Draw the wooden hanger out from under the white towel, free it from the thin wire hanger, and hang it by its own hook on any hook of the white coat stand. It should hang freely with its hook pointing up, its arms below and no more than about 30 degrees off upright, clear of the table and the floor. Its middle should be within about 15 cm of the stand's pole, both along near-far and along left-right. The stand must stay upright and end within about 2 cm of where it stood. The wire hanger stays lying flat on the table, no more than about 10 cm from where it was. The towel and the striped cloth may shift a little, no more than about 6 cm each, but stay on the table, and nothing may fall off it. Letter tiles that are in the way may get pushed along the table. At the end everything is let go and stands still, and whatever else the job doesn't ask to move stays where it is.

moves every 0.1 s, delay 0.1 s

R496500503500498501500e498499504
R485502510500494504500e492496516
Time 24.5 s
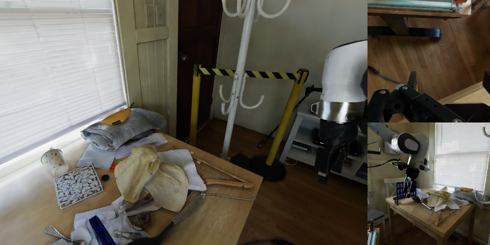C532 R607601340509595471417491445088e686494286

R468505523499487509500e482492534
R449511539500480513500e467489554
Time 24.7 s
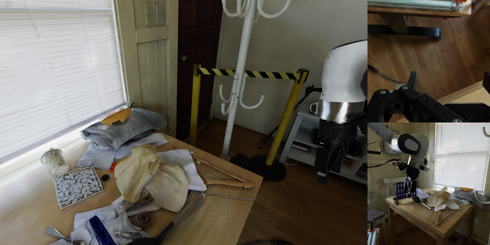C532 R606602340508596472419490442088e686494288

R433520555500474515500e449489571
R424534570503470514500e429494582
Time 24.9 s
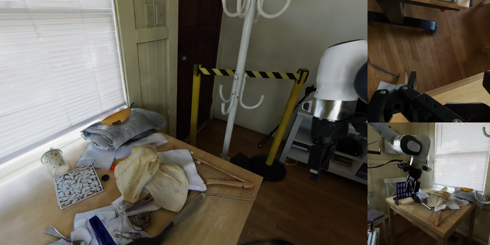C532 R599602345503596473426484435088e684493293

R421549582506467512500e412503584
R423562590510465508500e401513579
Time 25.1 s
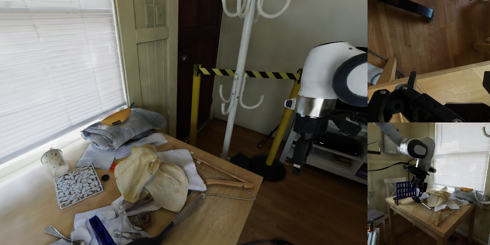C532 R589606353497597475438479425088e677492302

R445551569509474504500e421515557
R449553569511474502500e421523547
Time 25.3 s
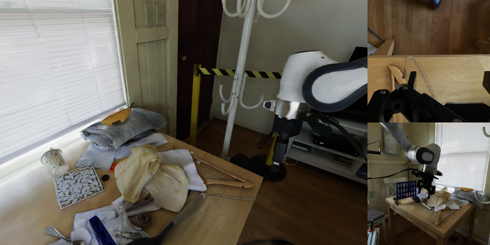C532 R579614364496598479451480415088e665493312

R452551570514472501500e424528535
R454548572517470500500e426532526
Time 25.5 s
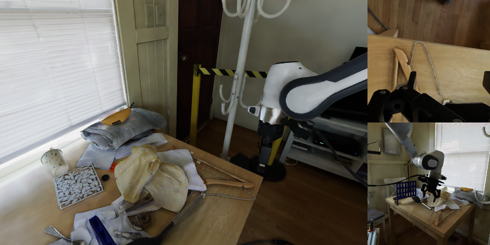C532 R573622373497598483462483409088e654495319

R460543566517473499500e433532519
R470532552514479498500e448527512
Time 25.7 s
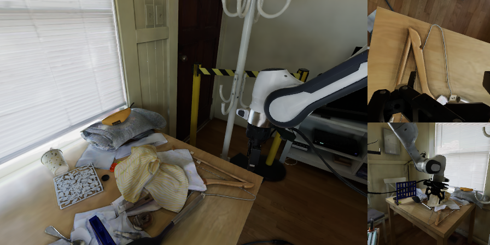C532 R567629382497599490475490404088e645499323

R481519535509487498500e467518507
R488507523506492499500
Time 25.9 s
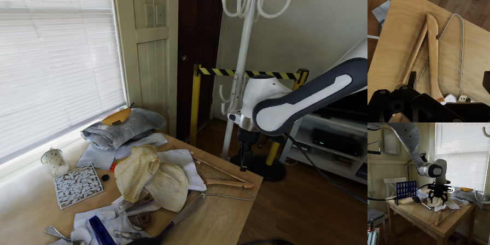C532 R563634388499600496484496401088e638503325

R493498516504495500500
R495495513503497500500
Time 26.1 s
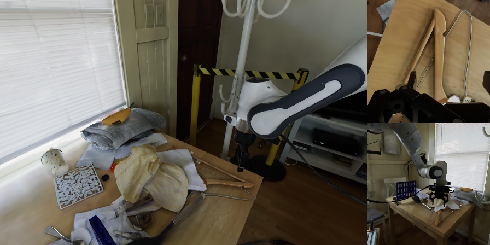C532 R562636390500600497487497401088e635504325

R497495511503498500500
R498496509503498500500
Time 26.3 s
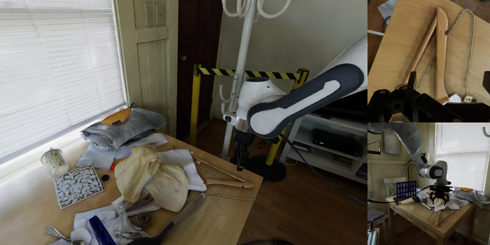C532 R561636391499600498487498401088e635504326

R498498507
R498499504
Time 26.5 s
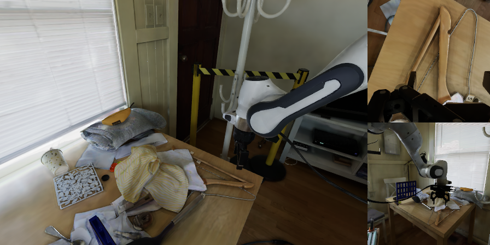C532 R561635392499600499488499401088e635504325

R499500502
hold
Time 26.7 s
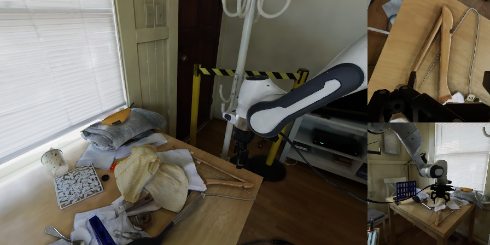C532 R561635392499600500489500401088e635504325

hold
hold
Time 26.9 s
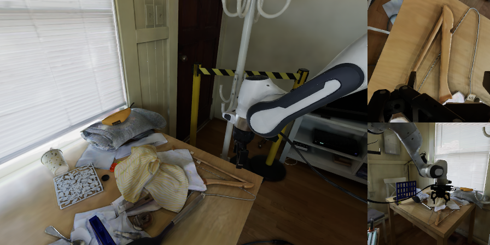C532 R561635392499600500489500401088e635504325

hold
hold
hold
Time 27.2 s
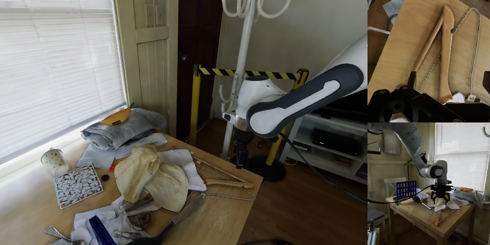C532 R561635393500600500489500401088e635504325

hold
R496504500500500500493
R493509499500500500493
R484522498500500500473
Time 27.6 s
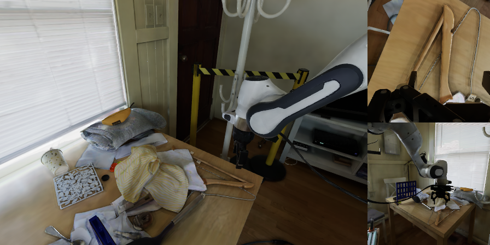C532 R561635393500600501489501401084e634505325

R476534497499501500479
R469547495499501500460
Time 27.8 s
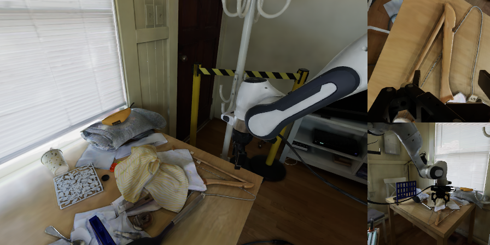C532 R560637393500600501490501401073e632506326

R464557494498502501469
R467558495498503501479
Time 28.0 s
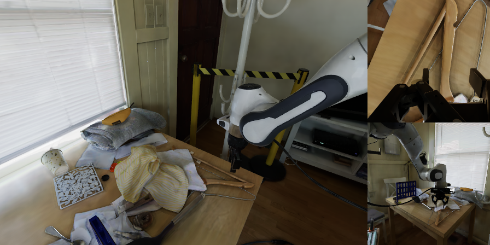C532 R556643392501600502491502400053e628509327

R471555497498503501489
R479545499498503501500
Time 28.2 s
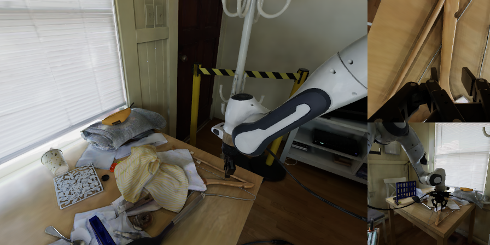C532 R552652391501600502491502400038e622515328

R484535500498504502500
R488524500498504502500
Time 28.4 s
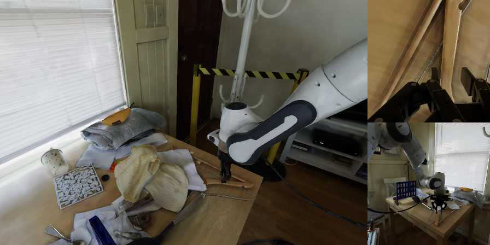C532 R550659391502600502492502400037e617519329

R491516499497504503500
R492508498497504503500
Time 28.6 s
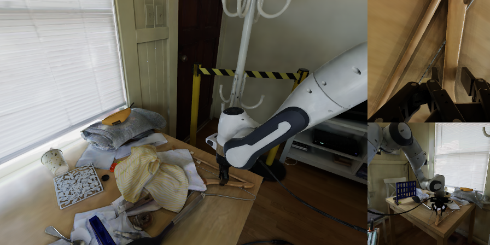C532 R549663392502600503492503400037e615522330

R493503497497504503500
R494501497497504503500
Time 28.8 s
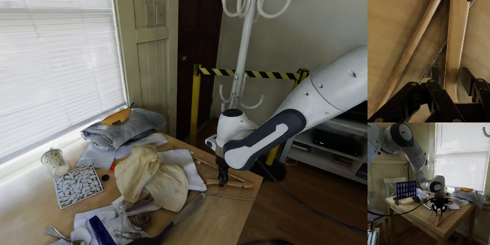C532 R549664392502600503491503400037e615523331

R495500496497503503500
R495500496497503503500
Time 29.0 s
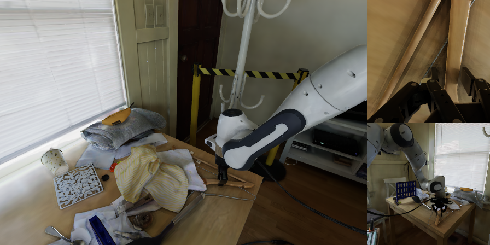C532 R548664392502600503491503400037e614523331

R496501495497503503500
R497500497497503502500
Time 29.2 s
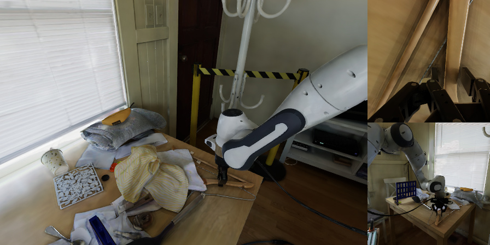C532 R548664392501600502490502401037e615523331

R498500498
hold
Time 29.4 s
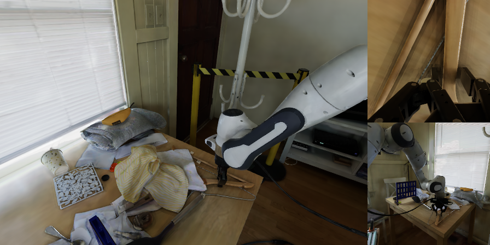C532 R547665391500600501488501401037e615523332

hold
hold
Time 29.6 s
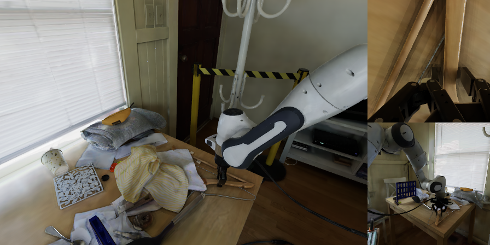C532 R547664391499600500488500401037e615523332

hold
hold
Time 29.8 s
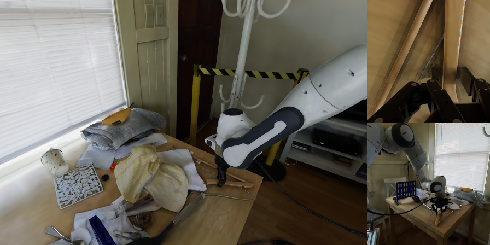C532 R547664391499600500488500401037e615523332

hold
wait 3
R501499499500499499463
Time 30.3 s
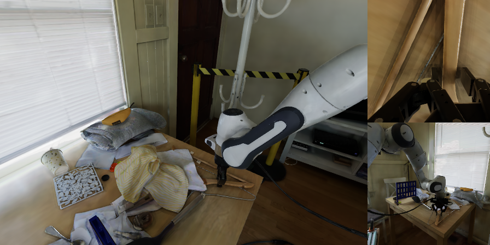C532 R547664391499600500488500401037e615523332

R501499499500499499463
R501499499500500500465
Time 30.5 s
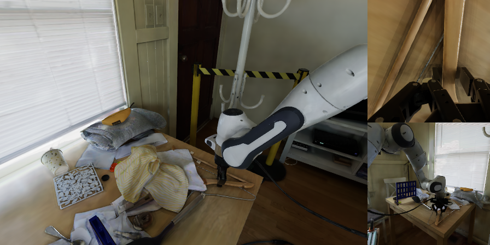C532 R547664391499600500488500401029e615523332

R501499500500500500476
R501499500500500500481
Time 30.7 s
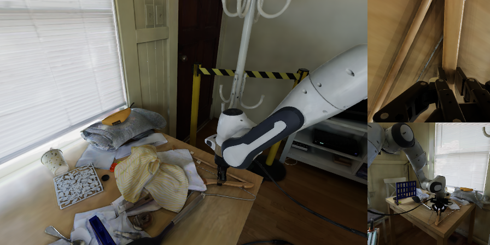C532 R547664391499600500488500401019e615523332

R501499500500500500481
R501499500500500500481
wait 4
R501495500
R501492500
R502487501501500501490
R503482501
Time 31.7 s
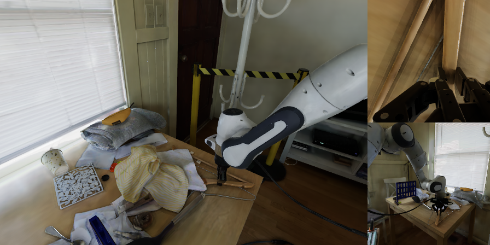C532 R547664391499600500488500401019e615523332

R506480502502502501490
R510479502501503501490
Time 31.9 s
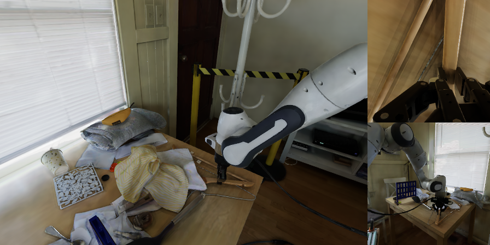C532 R547663392499600500488500401019e616523332

R518482504501505501490
R523485505501507501490
